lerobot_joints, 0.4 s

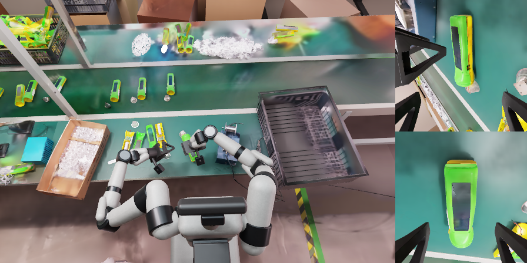R joints -31 15 -48 -93 -77 -58 -71, 429 61 94, 21 10 -97, -35 94 2, 71. L joints 11 56 6 -114 -64 -61 -14, 400 189 125, 35 -72 -60, -11 61 -79, 86. Camera -135 36 1303, 48 0 -87, -2 -100 -1
{"right_j1.pos": -31.4, "right_j2.pos": 14.9, "right_j3.pos": -48.2, "right_j4.pos": -92.9, "right_j5.pos": -77.3, "right_j6.pos": -57.8, "right_j7.pos": -71.2, "right_grip.pos": 79, "left_j1.pos": 10.5, "left_j2.pos": 55.9, "left_j3.pos": 6.1, "left_j4.pos": -114.1, "left_j5.pos": -64.2, "left_j6.pos": -60.7, "left_j7.pos": -13.8, "left_grip.pos": 95}

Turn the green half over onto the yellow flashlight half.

{"right_j1.pos": -32.5, "right_j2.pos": 16.5, "right_j3.pos": -48.6, "right_j4.pos": -95.6, "right_j5.pos": -73.8, "right_j6.pos": -57.1, "right_j7.pos": -73.7, "right_grip.pos": 79, "left_j1.pos": 10.5, "left_j2.pos": 55.9, "left_j3.pos": 6.1, "left_j4.pos": -114.1, "left_j5.pos": -64.2, "left_j6.pos": -60.7, "left_j7.pos": -13.8, "left_grip.pos": 97}
